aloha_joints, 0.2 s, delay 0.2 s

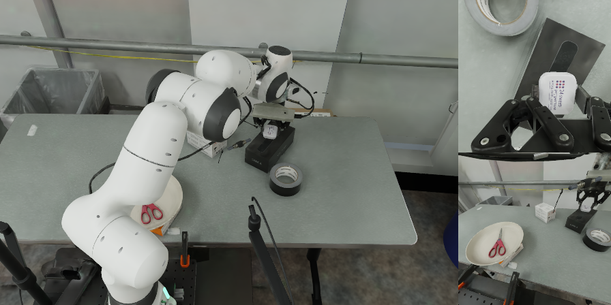R joints -37 45 4 -84 -2 129 -19, 606 -393 120, 0 0 -100, 22 98 0, 51. Camera -421 -234 1116, 68 -1 -73, -1 -100 0
[-0.638, 0.779, 0.077, -1.459, -0.042, 2.244, -0.331, 0.61]

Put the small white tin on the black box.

[-0.629, 0.835, 0.071, -1.381, -0.050, 2.216, -0.327, 0.13]
